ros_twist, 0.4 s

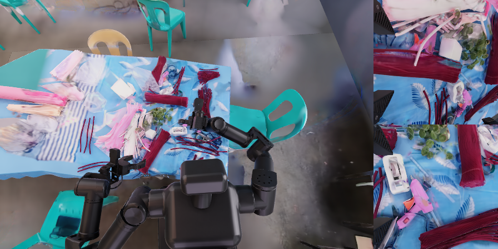R 448 7 134, 30 20 -93, -17 -95 -26, 100. L 261 317 118, 45 -44 -77, -38 -88 28, 90. Camera -11 46 1232, 39 -2 -92, -7 -100 -1

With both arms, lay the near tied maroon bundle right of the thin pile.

right_twist: {linear: {x: -0.052, y: 0.094, z: -0.010}, angular: {x: 0.21, y: 0.04, z: -0.19}}
right_gripper: {position: 0.100}
left_twist: {linear: {x: -0.042, y: 0.028, z: -0.014}, angular: {x: -0.06, y: 0.14, z: -0.10}}
left_gripper: {position: 0.090}
